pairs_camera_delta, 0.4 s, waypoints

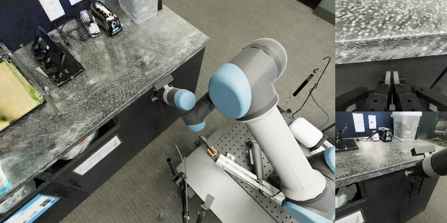R -54 -100 1066, -44 -20 88, 79 -54 27, 1. Camera 1231, 0 -45 -89

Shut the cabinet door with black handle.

position x=+15 y=-2 z=-35 rotation rx=+0.0 ry=-0.1 rz=+0.1 grip=-1
